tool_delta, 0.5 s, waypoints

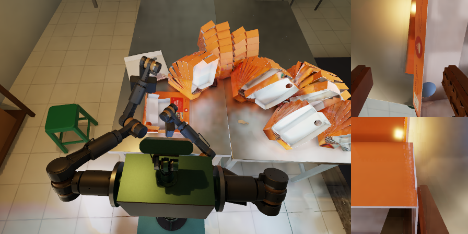R -50 1146 567, -14 99 0, 5 0 -100, 2. L -194 956 711, -15 99 -1, 99 15 6, 40. Camera 1195, 0 86 51, 100 0 0

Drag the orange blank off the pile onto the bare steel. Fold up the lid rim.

R499500465499500501498 L500499499499500500501
